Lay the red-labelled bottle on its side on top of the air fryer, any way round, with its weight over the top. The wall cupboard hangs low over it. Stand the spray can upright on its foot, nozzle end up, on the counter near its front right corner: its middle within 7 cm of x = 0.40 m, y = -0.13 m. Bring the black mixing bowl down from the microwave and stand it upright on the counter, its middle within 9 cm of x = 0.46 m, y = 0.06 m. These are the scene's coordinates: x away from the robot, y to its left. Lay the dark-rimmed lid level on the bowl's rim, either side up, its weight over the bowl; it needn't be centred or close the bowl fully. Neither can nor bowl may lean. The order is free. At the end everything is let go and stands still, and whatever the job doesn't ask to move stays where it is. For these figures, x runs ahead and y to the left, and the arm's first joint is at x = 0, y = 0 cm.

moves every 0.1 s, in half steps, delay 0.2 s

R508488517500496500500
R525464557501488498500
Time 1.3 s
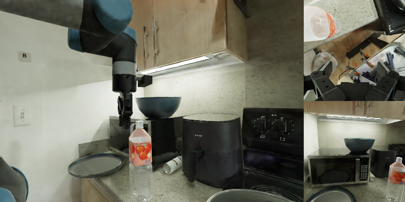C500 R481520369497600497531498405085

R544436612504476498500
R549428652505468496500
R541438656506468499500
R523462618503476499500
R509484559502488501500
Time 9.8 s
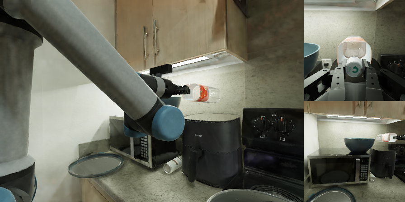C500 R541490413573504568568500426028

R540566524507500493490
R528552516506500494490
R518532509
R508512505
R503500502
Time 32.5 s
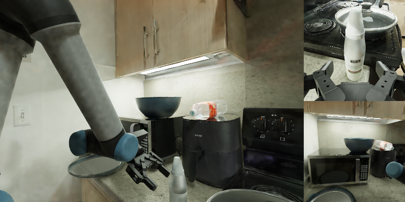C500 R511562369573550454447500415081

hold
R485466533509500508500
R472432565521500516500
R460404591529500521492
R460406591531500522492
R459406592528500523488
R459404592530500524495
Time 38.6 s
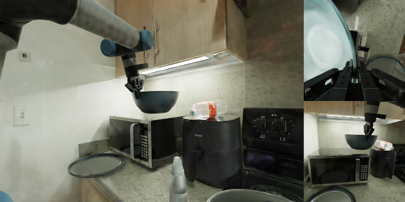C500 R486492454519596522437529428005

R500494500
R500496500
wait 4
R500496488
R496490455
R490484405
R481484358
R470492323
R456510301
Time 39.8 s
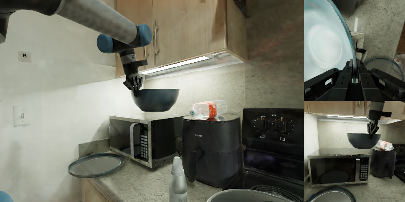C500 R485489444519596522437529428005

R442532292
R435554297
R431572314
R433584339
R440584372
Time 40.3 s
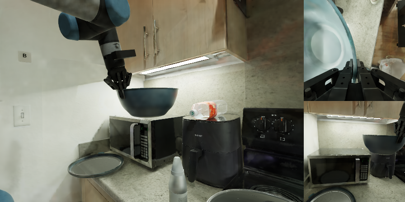C500 R474494401520595522437530428005

R454574406
R471552443
R486528474
R494512494
R498508499
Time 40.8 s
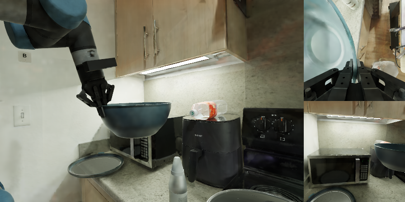C500 R463508377520595523437530428005

R498506499
R498506499
R498506499
R498506499
hold
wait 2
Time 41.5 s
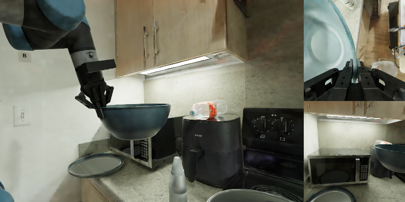C500 R463510377519596522437529428005

hold
R502510504
R511534512
R521570523
R528606530
R527634532
R522650524
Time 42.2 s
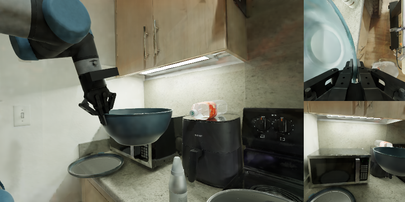C500 R465517379519596522437529428005

R511656512
R501652498
R490638489
R485616483
R483588482
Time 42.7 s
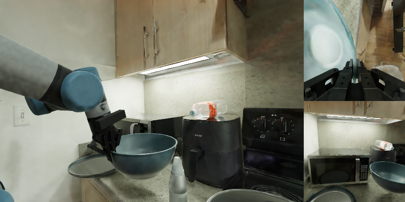C500 R468551382519596522437529428005

R490554486
R495524492
R501504498
R500500500
hold
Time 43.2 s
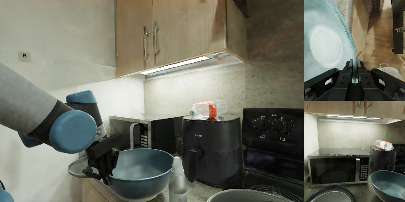C500 R465566379519596522437529428005

hold
R502510501
R502520501
R500524500
R500518500
R500510500
R500504500
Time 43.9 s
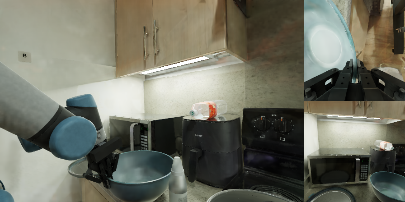C500 R466569379519596522437529428005

R500500500500500500525
R500500500500500500525
R500500500500500500530
R500500500500500500518
R494474494500500500505
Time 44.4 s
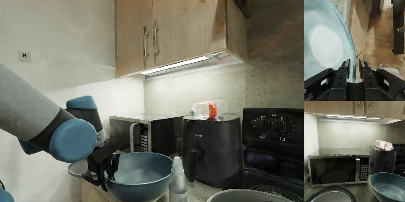C500 R466570379519596522437529428024

R489450488
R470422495506494494500
R454416508514488490500
R438422526522480485500
R432434534523478484500
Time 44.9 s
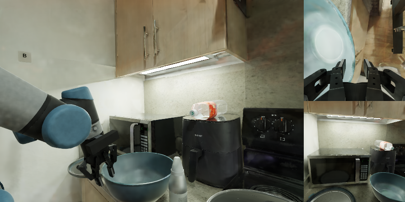C500 R462561378520595524439531428036

R427442538524476482500
R427444538525476480500
R453462524518484488500
R479484510508492495500
hold
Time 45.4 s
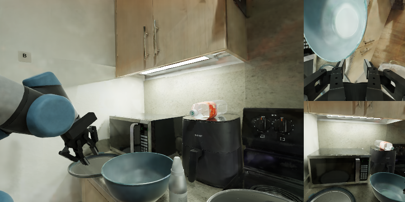C500 R447546386526586544457552426036

hold
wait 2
R499500504
R497500519501498498500
R493500541502496497500
R484502564503494495500
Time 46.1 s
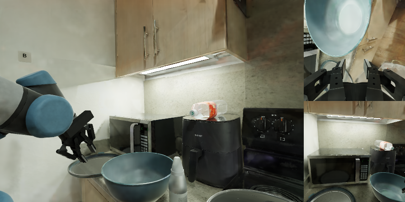C500 R446545387526585546459553426036

R474508583506492494500
R460518598509492494500
R444532607509490494500
R429546609509490494500
R414560606512488493500
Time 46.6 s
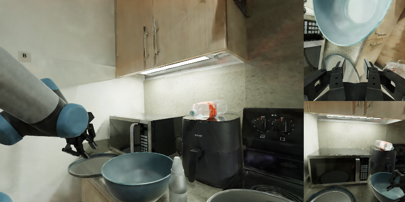C500 R440548403527582551465558426036

R402572596513488494500
R392582580514490497500
R392588563513490499500
R397586545513492499500
R411576530510492499500
